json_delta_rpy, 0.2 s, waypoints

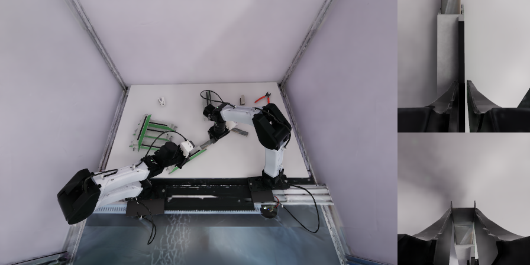R 262 -63 40, 2 -6 -100, -87 -50 1, 25. L 156 90 55, 40 -68 -61, -86 -51 0, 7. Camera -145 29 852, 49 -1 -87, -7 -100 -3

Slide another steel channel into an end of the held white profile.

{"right": {"position": {"x": 0.0, "y": 0.2, "z": -2.2}, "rotation": {"roll": 2.6, "pitch": 1.6, "yaw": -1.0}, "grip": 0.41}, "left": {"position": {"x": -0.2, "y": -0.1, "z": 0.0}, "grip": 0.00}}
